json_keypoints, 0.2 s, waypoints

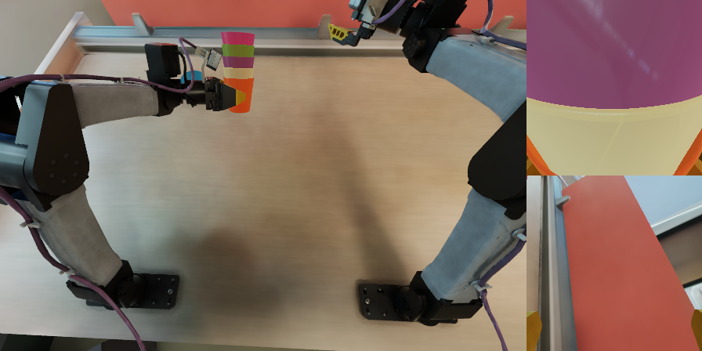R 589 -143 305, 57 82 -2, 37 -23 90, 93. L 474 91 147, 21 -95 -21, -78 -29 56, 66. Camera 55 5 559, 41 3 -91, 4 -100 -1
{"right": {"points": [520.7, -241.6, 308.2, 568.2, -129.9, 254.6, 610.5, -156.4, 355.9]}, "left": {"points": [448.7, 205.6, 172.2, 440.2, 78.3, 170.9, 507.2, 103.6, 122.6]}}

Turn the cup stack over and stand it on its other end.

{"right": {"points": [526.9, -218.9, 308.3, 572.1, -102.7, 263.0, 585.6, -119.6, 373.9]}, "left": {"points": [444.0, 193.5, 212.4, 426.5, 68.2, 217.0, 481.6, 84.5, 160.2]}}
